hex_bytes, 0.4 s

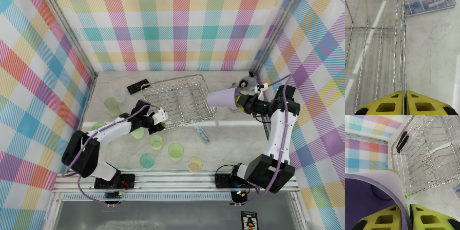R 278 659 451, -71 41 56, 49 87 -1, 6. L -60 848 429, 68 71 19, 27 0 -96, 2. Camera 960, -1 86 50, 100 1 0

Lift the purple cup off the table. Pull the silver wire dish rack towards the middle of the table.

7FC7FD80280E7F980DFFF80F81680D7F87F77F2FFF
